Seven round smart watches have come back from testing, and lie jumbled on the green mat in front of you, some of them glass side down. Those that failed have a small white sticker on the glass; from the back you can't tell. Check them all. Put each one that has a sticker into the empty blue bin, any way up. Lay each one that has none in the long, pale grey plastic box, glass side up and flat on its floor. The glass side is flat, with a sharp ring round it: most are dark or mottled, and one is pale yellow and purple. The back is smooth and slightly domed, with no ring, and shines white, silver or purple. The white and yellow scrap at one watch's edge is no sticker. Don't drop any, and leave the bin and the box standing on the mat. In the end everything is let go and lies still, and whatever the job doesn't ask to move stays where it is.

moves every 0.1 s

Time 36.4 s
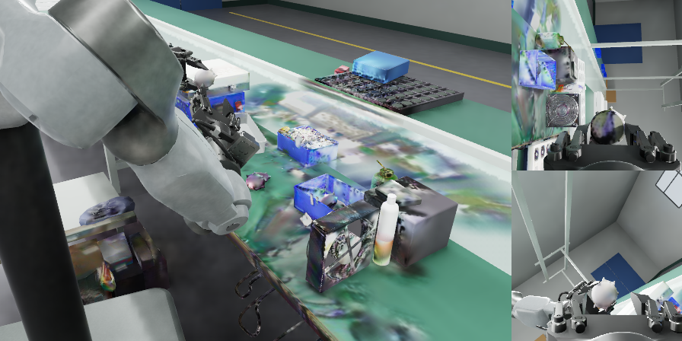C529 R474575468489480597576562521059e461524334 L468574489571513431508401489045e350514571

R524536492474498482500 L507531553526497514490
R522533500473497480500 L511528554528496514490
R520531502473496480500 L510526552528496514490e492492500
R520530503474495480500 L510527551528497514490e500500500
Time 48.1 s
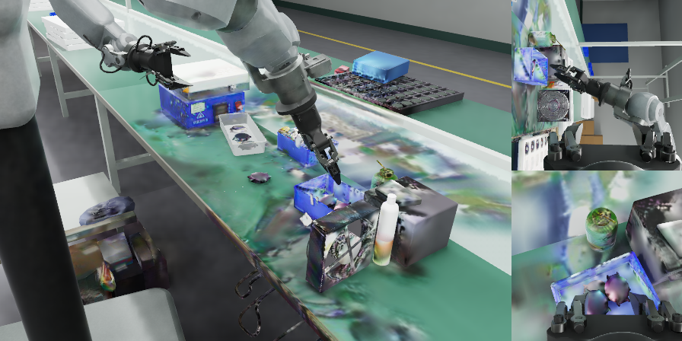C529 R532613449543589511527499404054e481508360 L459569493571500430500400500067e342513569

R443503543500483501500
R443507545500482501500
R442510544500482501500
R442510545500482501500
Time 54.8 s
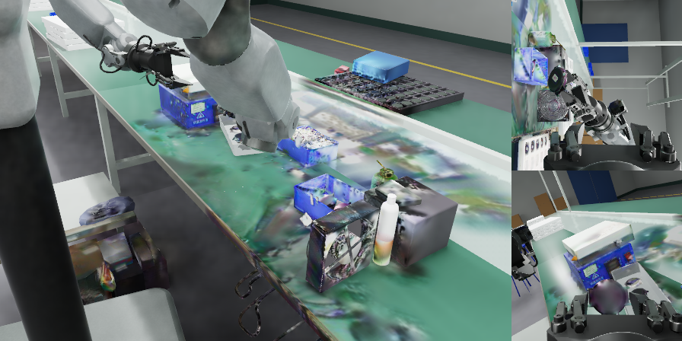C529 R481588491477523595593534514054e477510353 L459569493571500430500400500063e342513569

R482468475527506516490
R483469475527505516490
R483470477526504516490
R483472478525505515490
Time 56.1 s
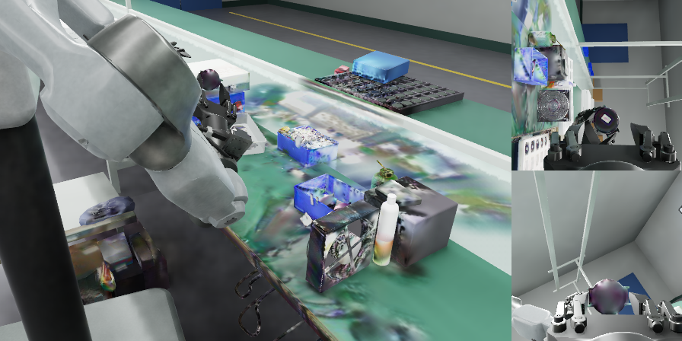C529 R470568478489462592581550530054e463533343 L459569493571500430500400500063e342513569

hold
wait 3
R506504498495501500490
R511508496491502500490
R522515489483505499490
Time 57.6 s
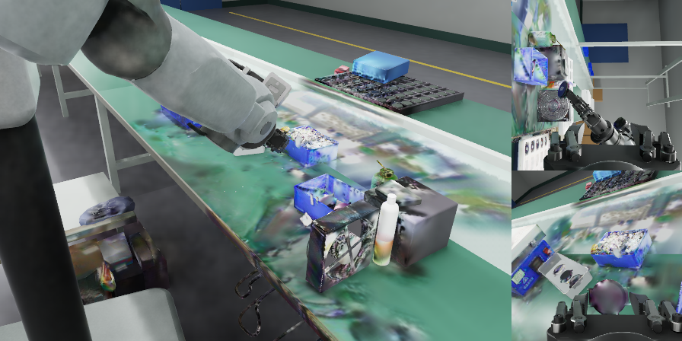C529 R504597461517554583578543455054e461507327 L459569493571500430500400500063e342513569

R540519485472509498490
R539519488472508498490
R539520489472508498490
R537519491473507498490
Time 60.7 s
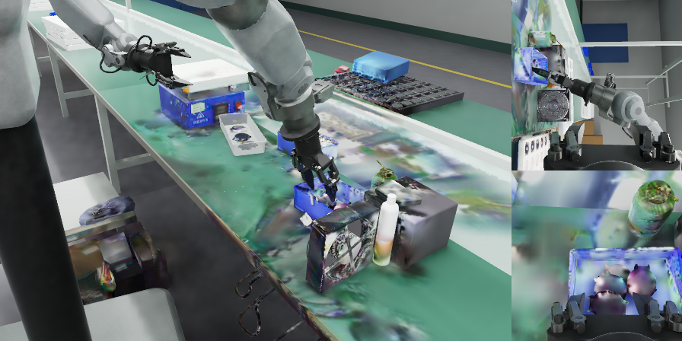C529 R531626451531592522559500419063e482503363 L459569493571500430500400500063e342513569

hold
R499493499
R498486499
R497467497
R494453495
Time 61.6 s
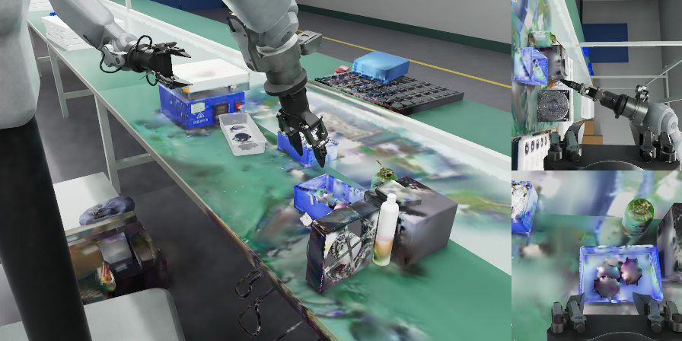C529 R523602446531592523559500419063e479489351 L459569493571500430500400500063e342513569

R494491493
R498497498
hold
hold
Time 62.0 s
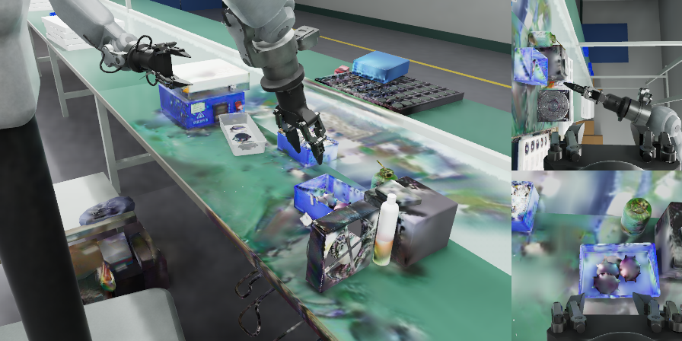C529 R522600445531592523559501419063e478488349 L459569493571500430500400500063e342513569

hold
hold
hold
hold
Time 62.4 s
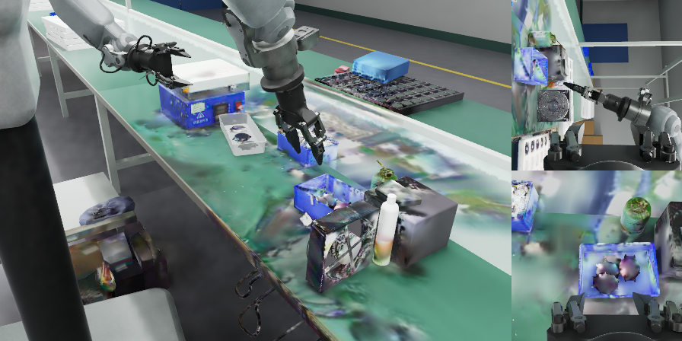C529 R522600444531592523558500419063e478488349 L459569493571500430500400500063e342513569

hold
hold
hold
hold
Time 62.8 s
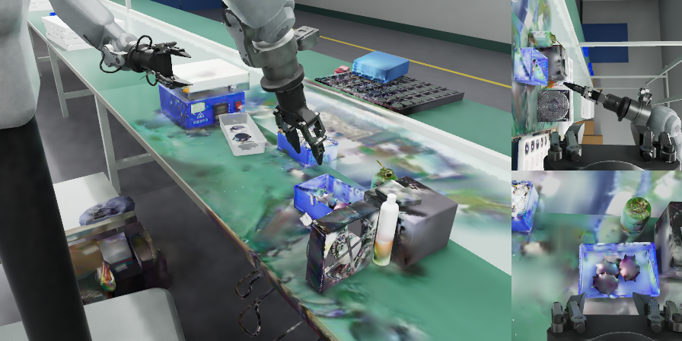C529 R522600444531592523559500419063e478488349 L459569493571500430500400500063e342513569

hold
hold
hold
hold
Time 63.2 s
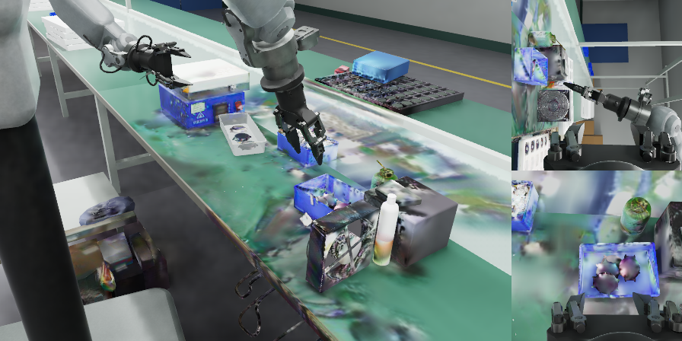C529 R522600444531592523559500419063e478488349 L459569493571500430500400500063e342513569

done
